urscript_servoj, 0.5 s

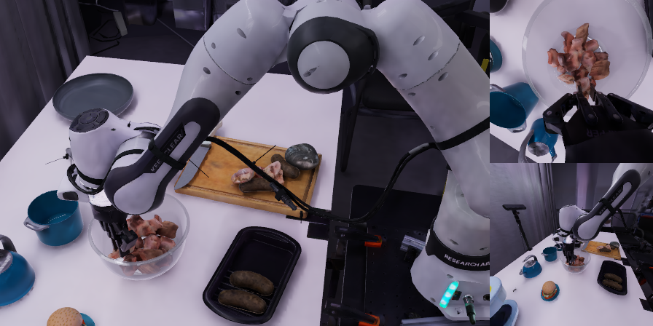R joints -5 45 8 -97 -10 141 -44, 671 34 75, 0 -1 -100, -80 60 0, 25. Camera 260 712 970, 15 -74 -66, -98 -20 0
servoj([-0.0814, 0.7770, 0.1463, -1.6869, -0.1695, 2.4631, -0.7755])
rq_move(183)

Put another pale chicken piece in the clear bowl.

servoj([-0.1385, 0.6035, 0.1689, -1.8027, -0.1414, 2.4093, -0.8174])
rq_move(74)
